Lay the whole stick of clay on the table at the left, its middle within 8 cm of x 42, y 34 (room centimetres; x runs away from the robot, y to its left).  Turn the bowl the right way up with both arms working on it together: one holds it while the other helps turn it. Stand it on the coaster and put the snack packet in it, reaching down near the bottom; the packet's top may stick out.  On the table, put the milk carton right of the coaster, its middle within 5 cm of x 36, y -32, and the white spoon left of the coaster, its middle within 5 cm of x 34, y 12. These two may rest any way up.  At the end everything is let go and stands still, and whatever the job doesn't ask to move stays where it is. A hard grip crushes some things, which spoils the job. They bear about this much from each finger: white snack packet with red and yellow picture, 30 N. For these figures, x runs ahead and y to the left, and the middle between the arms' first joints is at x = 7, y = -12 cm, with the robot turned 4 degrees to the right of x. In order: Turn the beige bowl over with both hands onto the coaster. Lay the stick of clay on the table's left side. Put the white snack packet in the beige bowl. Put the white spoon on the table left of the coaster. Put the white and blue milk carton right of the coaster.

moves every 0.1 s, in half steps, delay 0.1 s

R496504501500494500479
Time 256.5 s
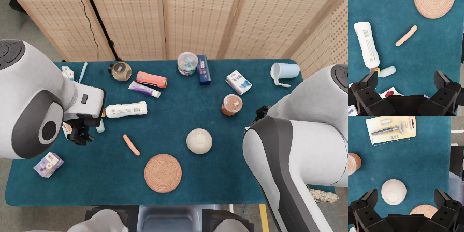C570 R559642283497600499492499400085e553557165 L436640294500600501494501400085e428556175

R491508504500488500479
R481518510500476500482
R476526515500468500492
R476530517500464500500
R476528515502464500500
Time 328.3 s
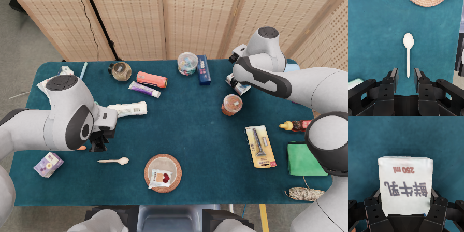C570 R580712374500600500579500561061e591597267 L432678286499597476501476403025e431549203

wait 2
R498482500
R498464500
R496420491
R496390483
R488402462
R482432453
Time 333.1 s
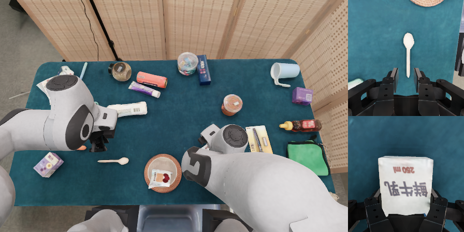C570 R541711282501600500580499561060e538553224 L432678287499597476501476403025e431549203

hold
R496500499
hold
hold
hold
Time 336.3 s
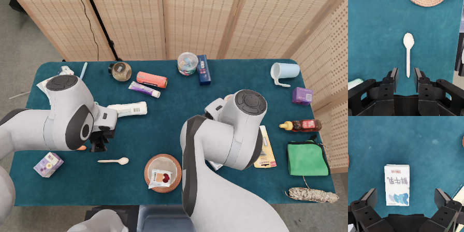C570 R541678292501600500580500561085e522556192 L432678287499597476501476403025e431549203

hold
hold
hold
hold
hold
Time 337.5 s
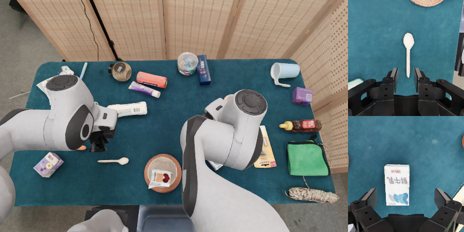C570 R541678292501600500580500561085e522556192 L432678287499597476501476403025e431549203

done
